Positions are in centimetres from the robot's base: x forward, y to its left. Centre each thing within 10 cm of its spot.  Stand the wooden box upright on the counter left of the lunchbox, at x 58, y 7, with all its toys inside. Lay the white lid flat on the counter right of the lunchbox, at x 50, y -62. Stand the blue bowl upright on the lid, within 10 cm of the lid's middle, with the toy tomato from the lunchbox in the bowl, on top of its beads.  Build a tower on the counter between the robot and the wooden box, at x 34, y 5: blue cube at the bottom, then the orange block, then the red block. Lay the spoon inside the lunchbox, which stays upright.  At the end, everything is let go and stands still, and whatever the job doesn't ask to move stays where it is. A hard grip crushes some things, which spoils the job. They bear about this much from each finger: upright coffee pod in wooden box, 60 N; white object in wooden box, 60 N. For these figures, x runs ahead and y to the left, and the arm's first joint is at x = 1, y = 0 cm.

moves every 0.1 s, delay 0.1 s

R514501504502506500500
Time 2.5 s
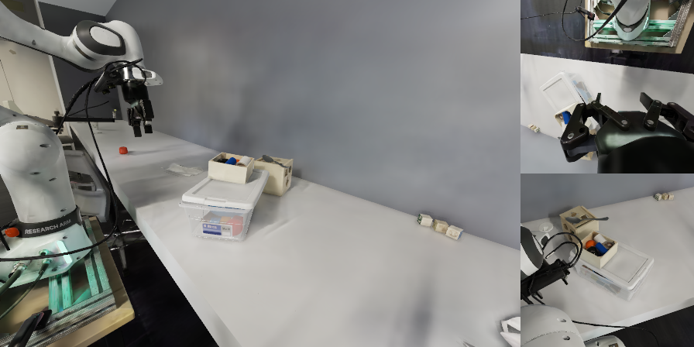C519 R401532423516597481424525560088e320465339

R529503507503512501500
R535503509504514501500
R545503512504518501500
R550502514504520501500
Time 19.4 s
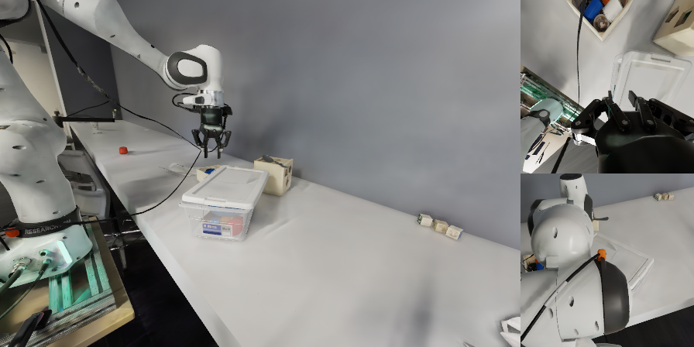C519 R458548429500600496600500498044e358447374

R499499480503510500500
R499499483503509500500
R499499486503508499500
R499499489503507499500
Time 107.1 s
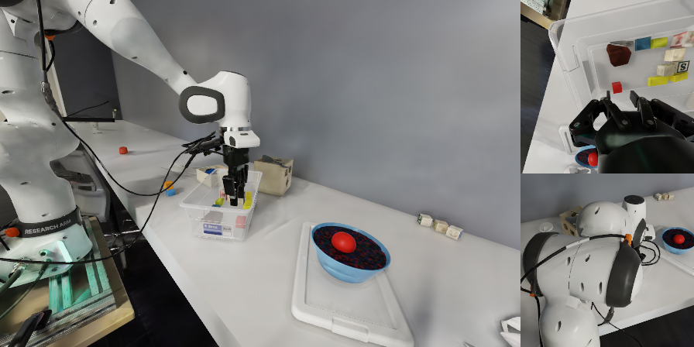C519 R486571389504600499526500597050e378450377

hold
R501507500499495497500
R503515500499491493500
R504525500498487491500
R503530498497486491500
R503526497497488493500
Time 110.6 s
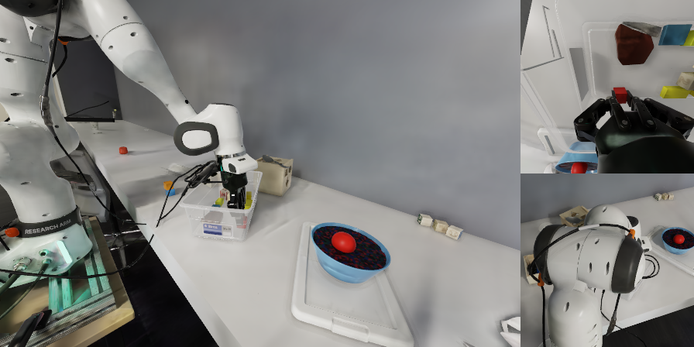C519 R489588389515599498511500599029e387453379

hold
hold
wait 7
R499485500
R499470500
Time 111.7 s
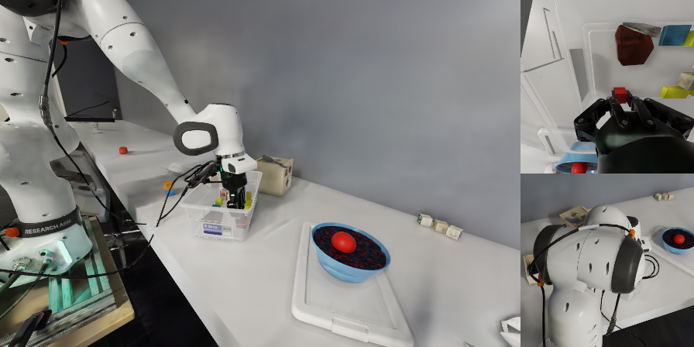C519 R489588389516599498511500599029e387453379

R500446500
R500426500
R499413501
R498407503500498501490
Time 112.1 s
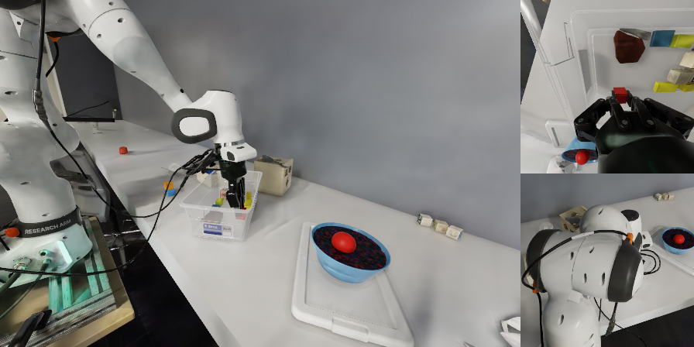C519 R488577389516599498512500599029e379450377

R487424510500495501490
R477443518500492501490
R468460524500490501490
R462477527500488502490
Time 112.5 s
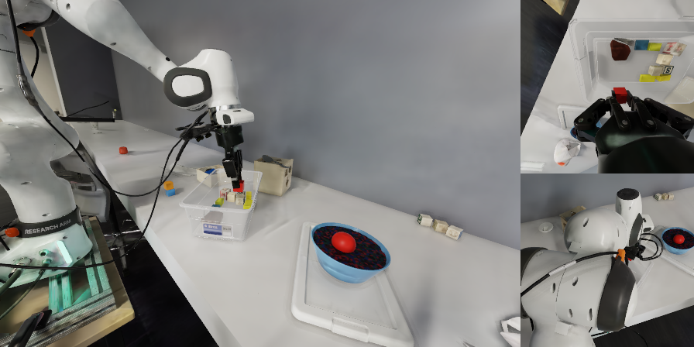C519 R485557391517599498509500600029e365448375

R457486528500487502490
R455491528500486501490
R464492522501489501490
R463492522501489501490
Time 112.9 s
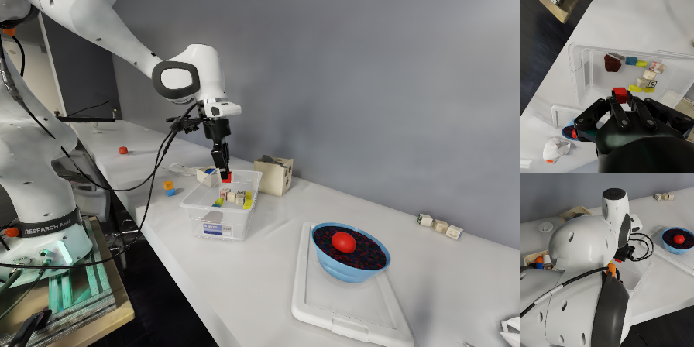C519 R473554400516599499498501600029e354447373

R462491523501488501490
R459492527501487501490
R466491523502489501490
R464491524502489501490
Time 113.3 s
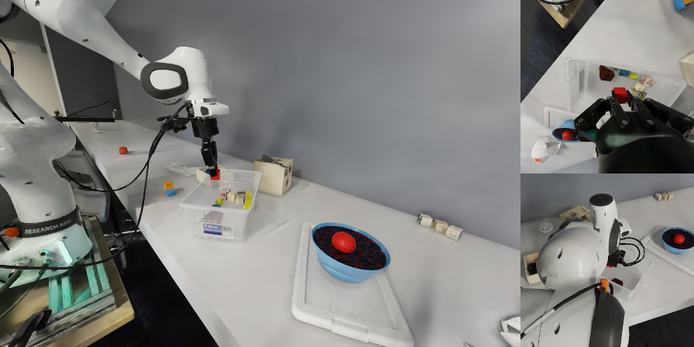C519 R463555406516599500488502599029e346448371

R462490525503488501490
R458491529503487501490
R465490526503489501490
R463491526503489501490
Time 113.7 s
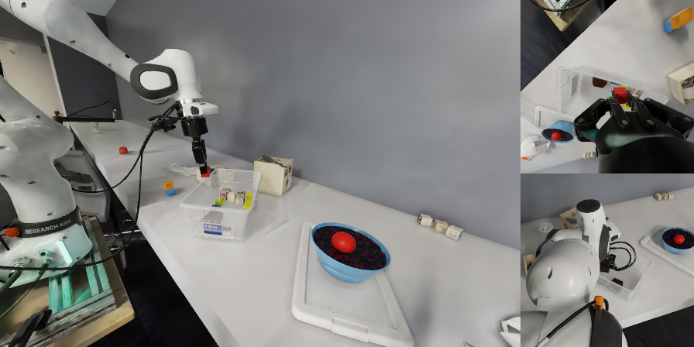C519 R454555411516599501480503598029e340450368

R462492527503488502490
R458494530503486502490
R465493526502488502490
R464494526502487502490
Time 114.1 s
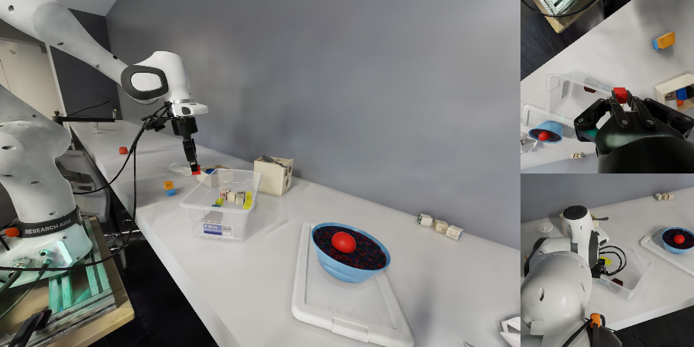C519 R443556419516599502469503595029e333452364

R462495527503486502490
R458497531503484502490
R465496526503487502490
R464497526503486501490
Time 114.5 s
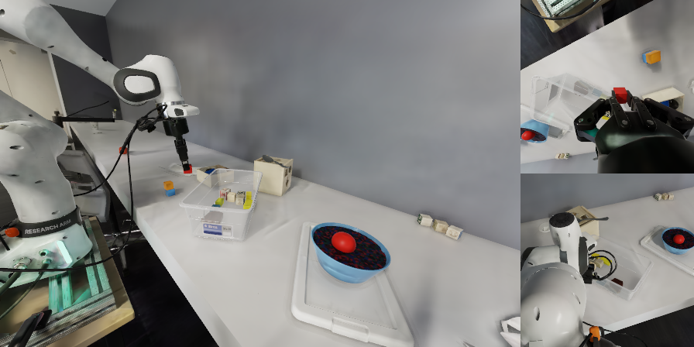C519 R434558424515599504459503591029e330453360

R463498527503485502490
R458500531503483502490
R466498527503485502490
R466500528503485501490
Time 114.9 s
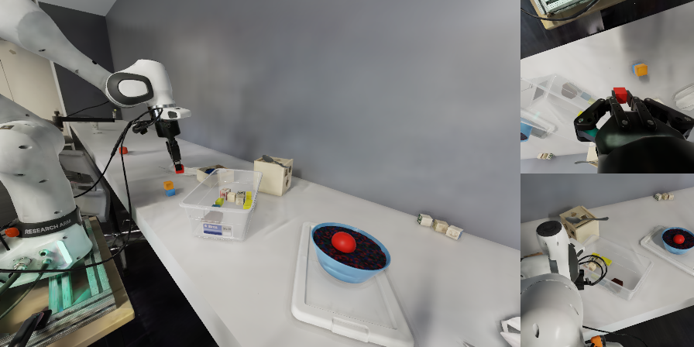C519 R424560430514599505448503586029e328455356

R465502529503484501490
R463504531503484501490
R469502529504486501490
R479507524504489501490
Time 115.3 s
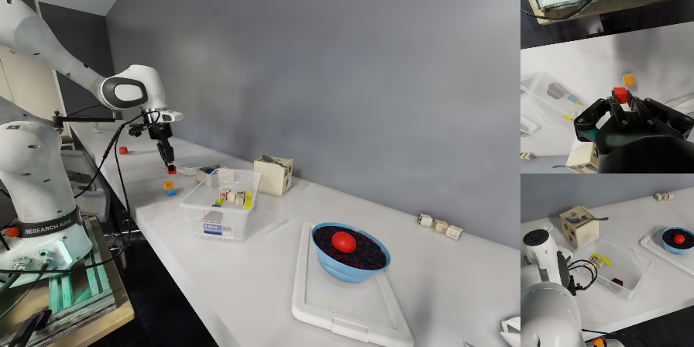C519 R414563436512599506438503578029e328456353

R487510519505492501490
R492512516504494501490
R494513515504495501490
R495511516503496501490
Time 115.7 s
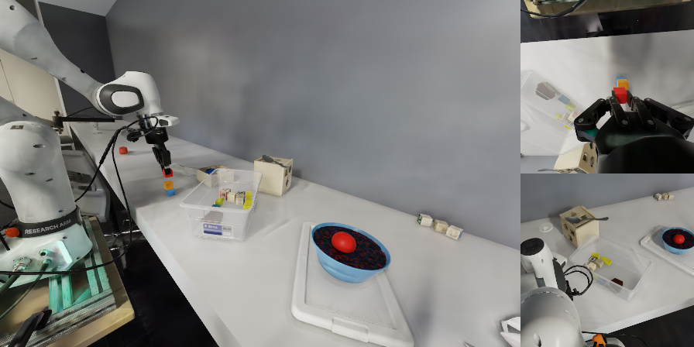C519 R410568438513599507433503575029e329456352

R496508516503496502490
R496506517503496502490
R496504517504497502490
R496504517504497502490
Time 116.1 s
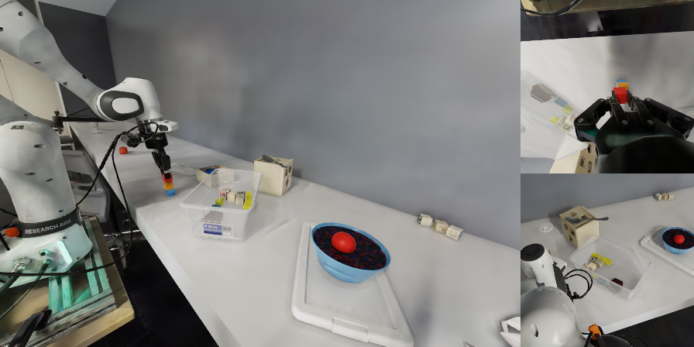C519 R410572438513599507432504574029e331455354

R496504517504496502490
R497501516503497502490
R497499516503497502490
R498496515503497502490
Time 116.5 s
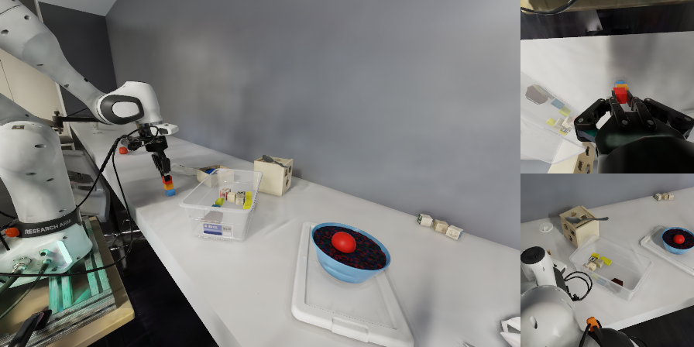C519 R409575438512599507432503573029e332454355

R499495515503497501490
R498495515503497502490
R498495515503497502490
R499495514503498502490
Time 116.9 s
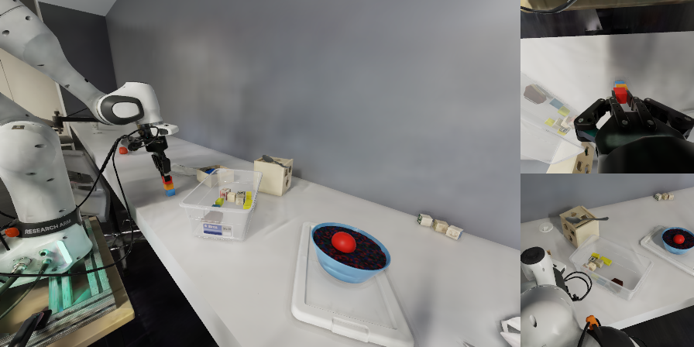C519 R409575439512599508431502573029e333454355

R500495511
R501496507
R501498504
R501499501
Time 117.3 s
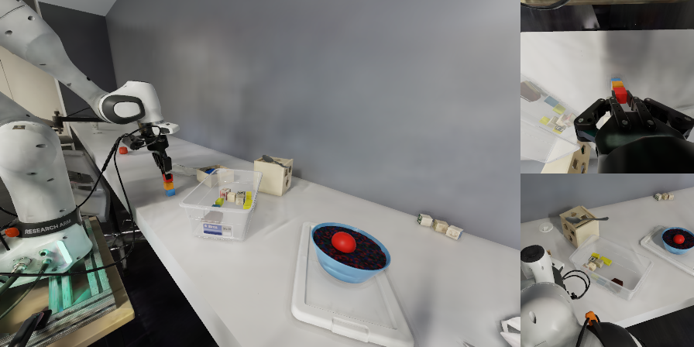C519 R408574442511599511430500571029e334453356

hold
hold
hold
hold
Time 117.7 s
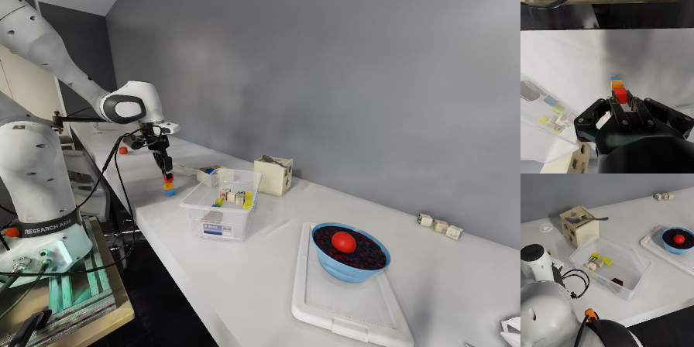C519 R409574443511599511430500572029e334453356

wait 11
R500502498
R500505497
R500505497
R500504498
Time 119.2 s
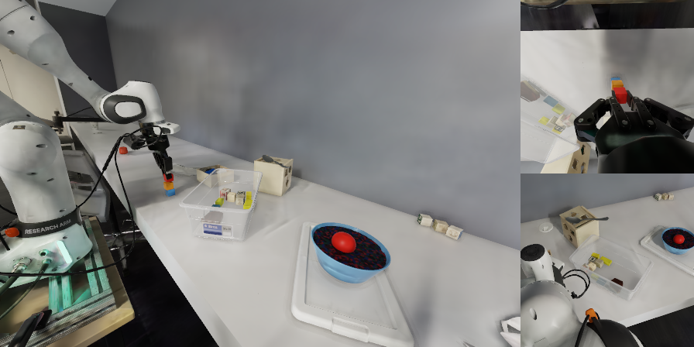C519 R409574442510599511430499572028e334453356

R501503499500500499521
R501503499500500499521
R501503499500500499521
R501503499500500499514
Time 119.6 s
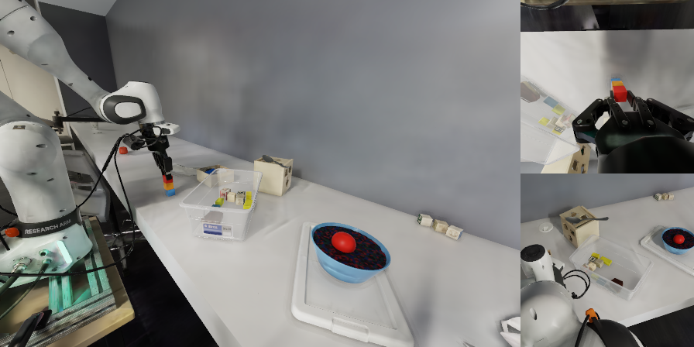C519 R409574442510599511430499572041e334453356

R501502500500500499505
R502502500
R502501501
R502501501
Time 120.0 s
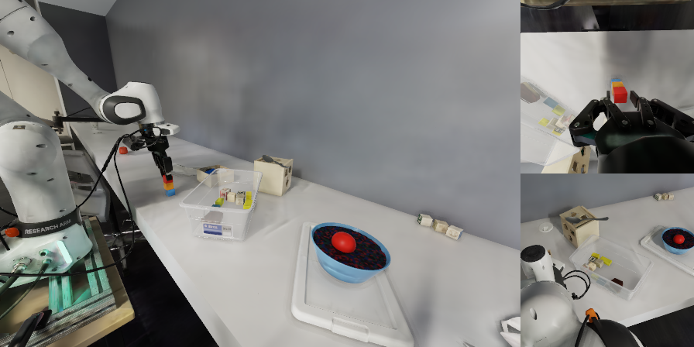C519 R408574442510599511430499572050e334453356

hold
hold
hold
hold
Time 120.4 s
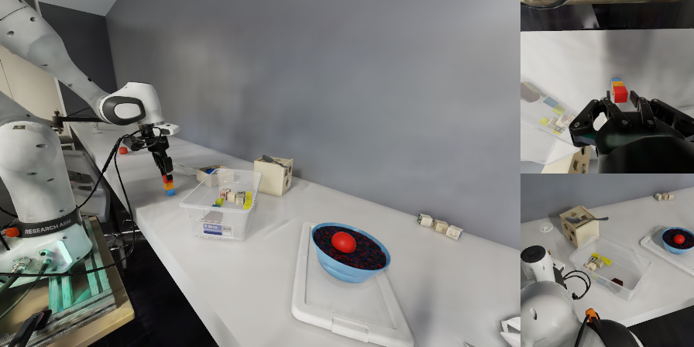C519 R409575442511599511430500572050e334453356

R502477500
R504453501500502500500
R519445504500510501500
R534443505500518502500
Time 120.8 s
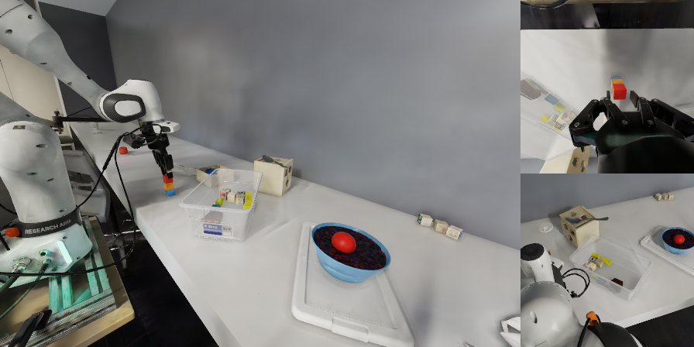C519 R409570443511599511430500572050e333453356

R545458504499523503500
R549474504498526505500
R539487504498521505500
R539494506497521506500
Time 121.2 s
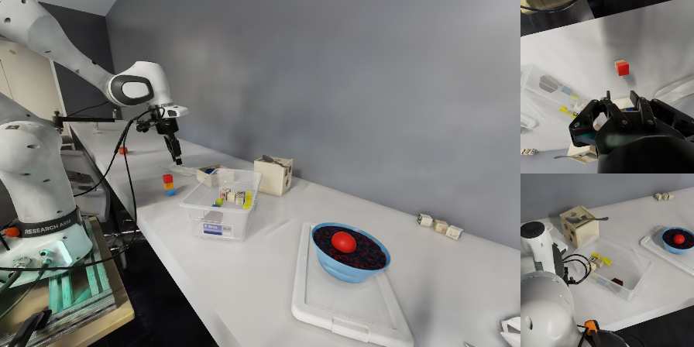C519 R423558445515598511448498585050e333453359

R541495508497522506500
R535494508498519506500
R539493510498521506500
R541493510498522506500
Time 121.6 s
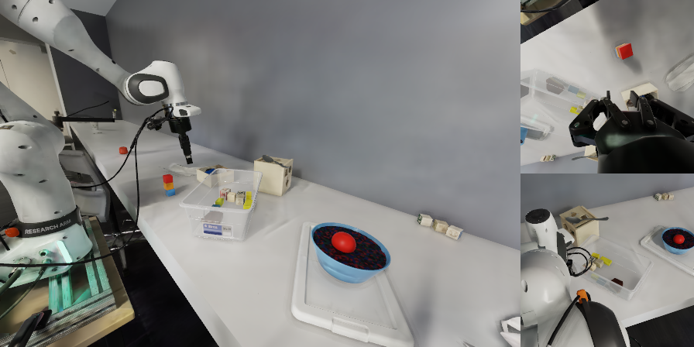C519 R433557447513599509464496593050e340450368

R535493508498519505500
R538493509498520505500
R541493509498522506500
R534493507497519505500
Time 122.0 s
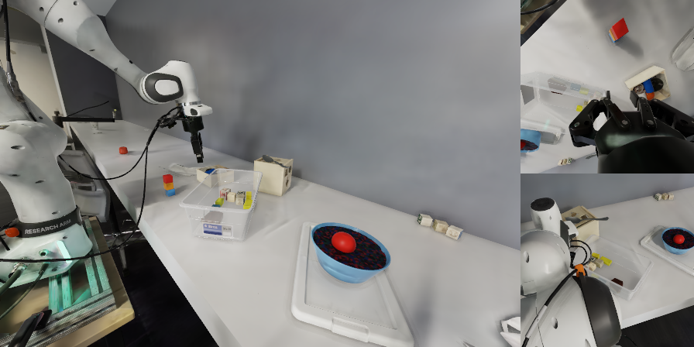C519 R443556449513599508480495598050e348448374

R538493508498521506500
R541492509498522506500
R535493507498520505500
R539492508498521506474
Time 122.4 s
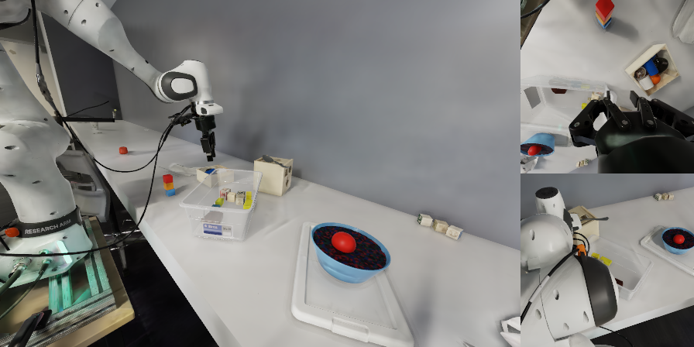C519 R454555451512599506499494600050e357448379

R541493508498522506474
R535493507498519505477
R539493508498520505487
R541493508498522506500
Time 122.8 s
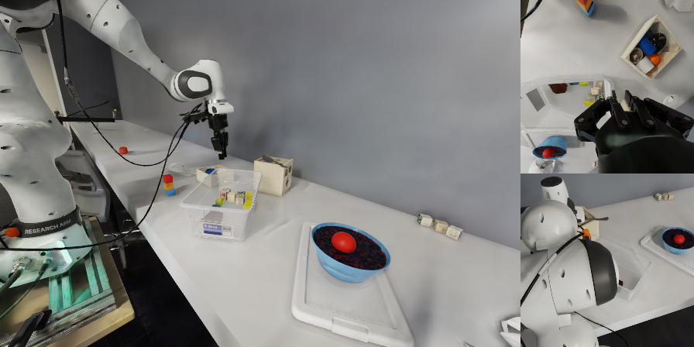C519 R466553454511599504519494598024e368449384

R535493507498520506500
R539492508499521506500
R543492508499523506500
R536493506499519505500
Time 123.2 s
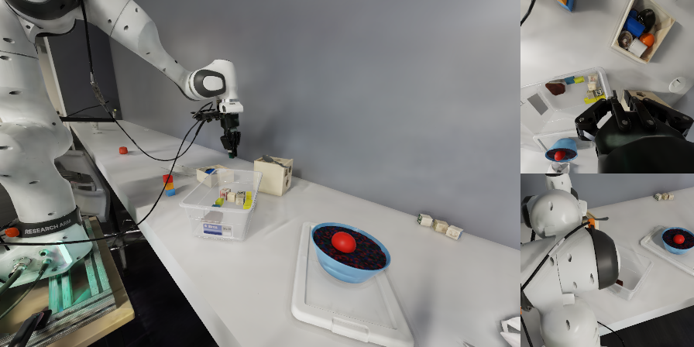C519 R475552456510600503535494593024e376451387

R540493506498521505500
R543493506498522506500
R537493504498520505500
R540493506499521505500
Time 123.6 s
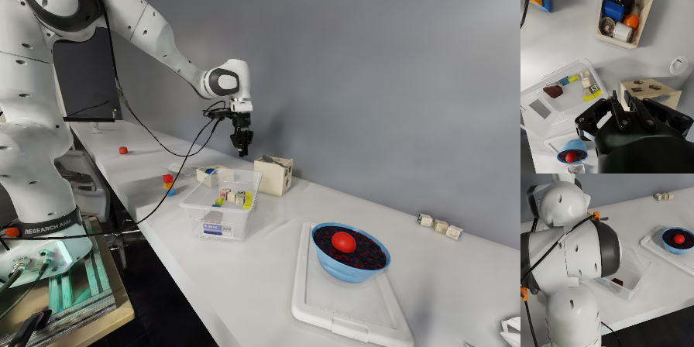C519 R488550459508600502555494584024e387455391

R543493506499522506500
R536493505498519505500
R538493506498520505500
R537493507498520505500
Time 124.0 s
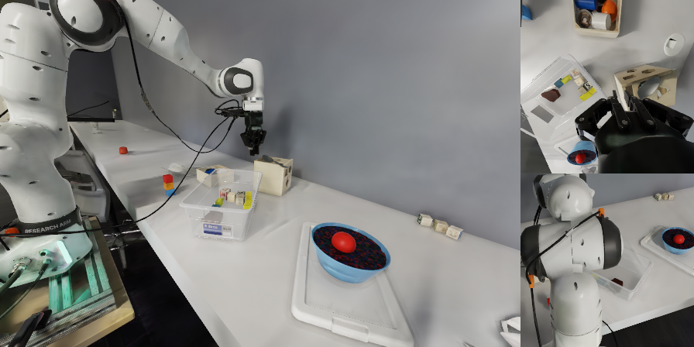C519 R497550460506600502567495574024e395459393

R535493508498519505500
R526494506498514504500
R522495505498512504500
R518495503498511504500
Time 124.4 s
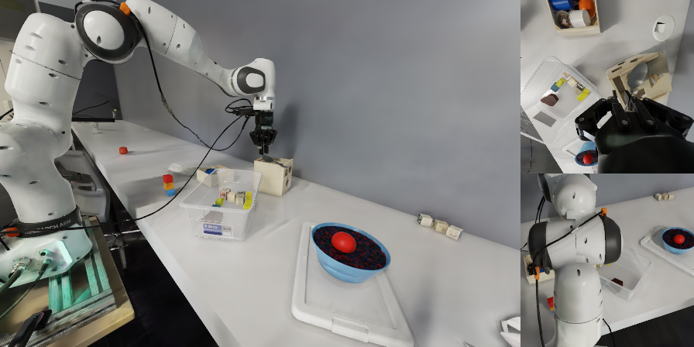C519 R507549463504600502579496562024e404466397

R516494502498511504500
R514494502498510504500
R512494502498509504500
R510495502498508503500
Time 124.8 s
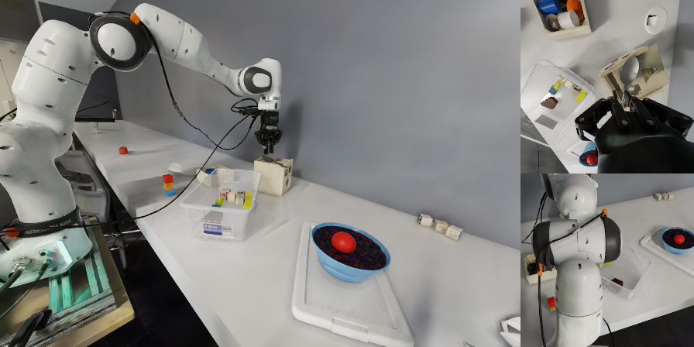C519 R512548464503600501583497555024e408470399

R509495501498507503500
R508495501498507503500
R507495500498507503500
R504495499498505503500
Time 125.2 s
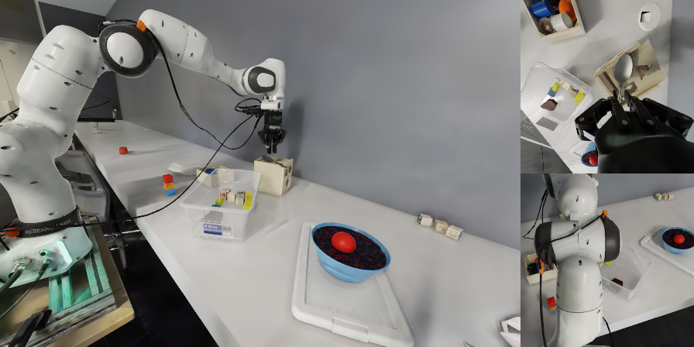C519 R515548465503600501586497551024e411473401

R501496499498504503500
R498496498498503503500
R497496498498503503500
R496496497498503503500
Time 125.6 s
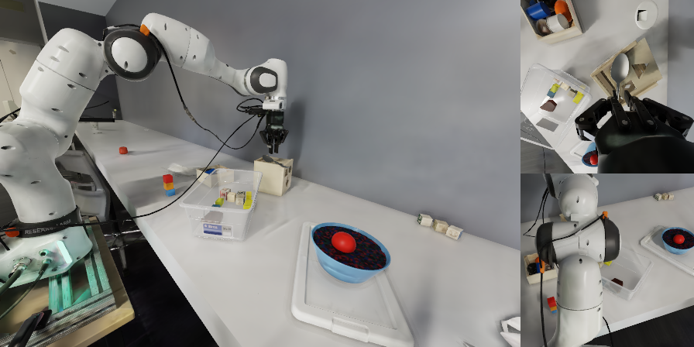C519 R516548465503600501587497550024e412474401

R496496497498502503500
R497497498498502503500
R498498499
hold
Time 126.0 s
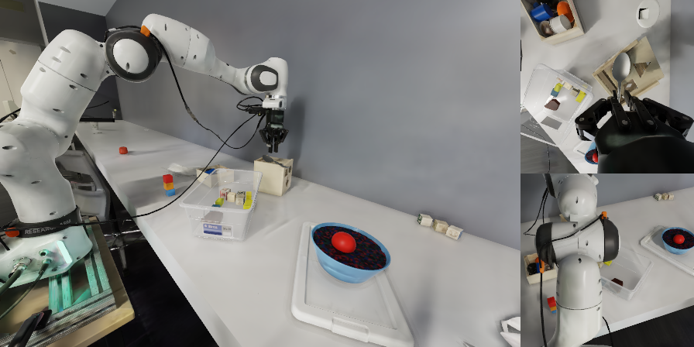C519 R516547464501600499588500548024e412475402

hold
hold
hold
hold
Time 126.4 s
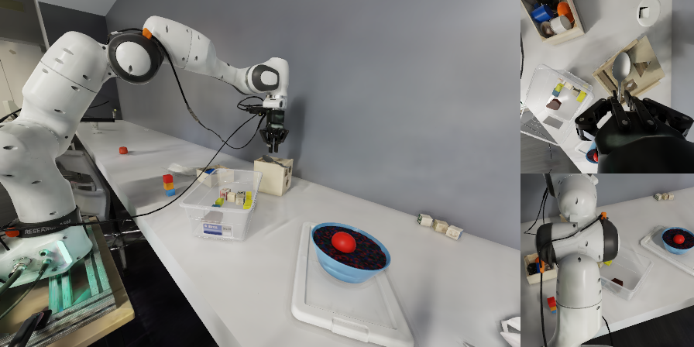C519 R516547464500600499588501548024e413476403

hold
hold
hold
hold
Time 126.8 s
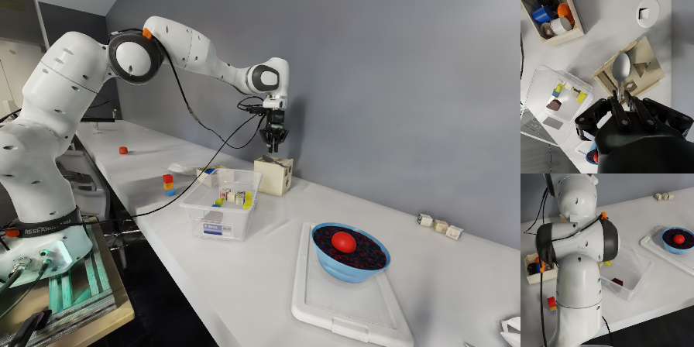C519 R516547464500600499588501547024e413477403

hold
R502509499501501500500
R505516498500502500500
R507522498500503500500
R507521499500503499500
R506520501
R506517503
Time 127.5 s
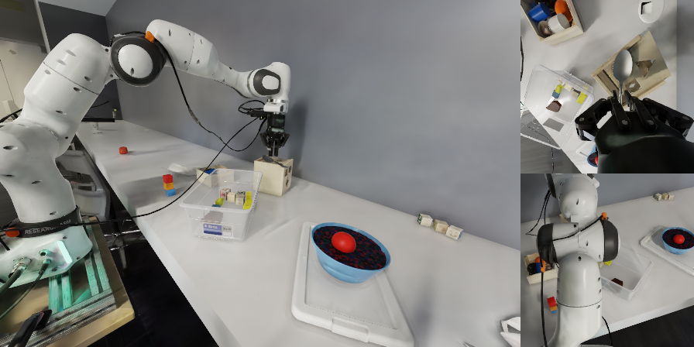C519 R516552463498600498589503545024e414478403

R505516503
R504515502
R503515502
R503515502
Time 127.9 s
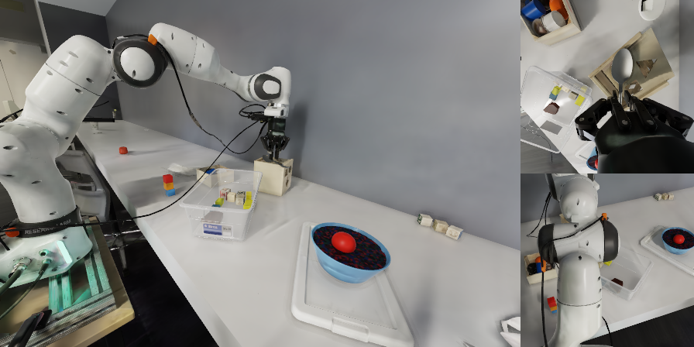C519 R517555463498600498589503545024e415479403

R502515502
R502513502
R502510501
R502507501
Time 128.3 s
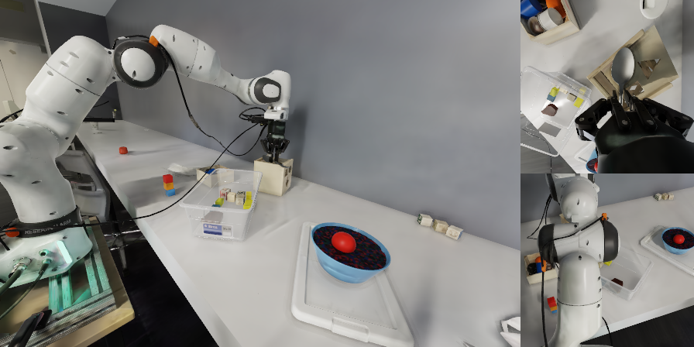C519 R517558464498600498589503545024e415479403

R503505501
R502504502
R502504502501501498476
R501504501501501498476
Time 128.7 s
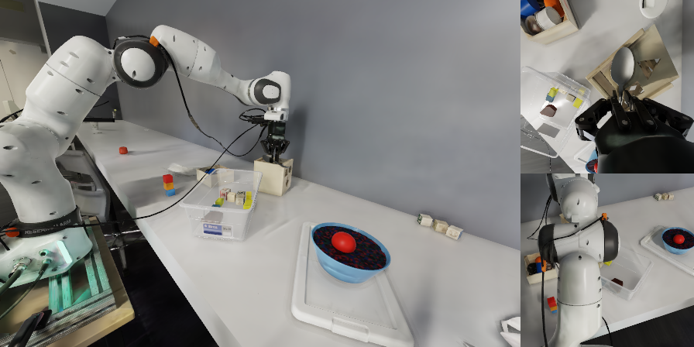C519 R518558464499600499589502545022e415479403

R500502500501500499479
R499500499500500499490
R498499498500500500491
R498499498500500500491
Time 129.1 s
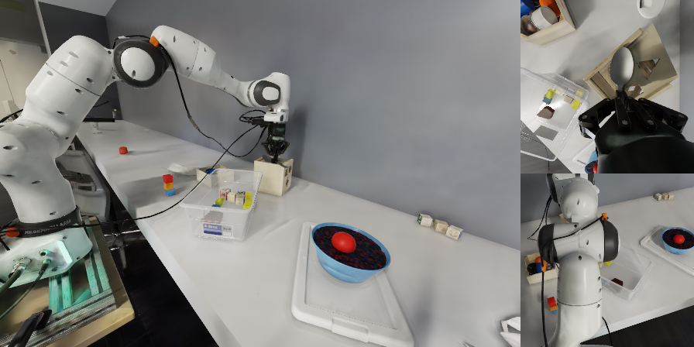C519 R518559464500600500590500544009e415479403

R498499498500500500491
R498499498
R498499498
hold
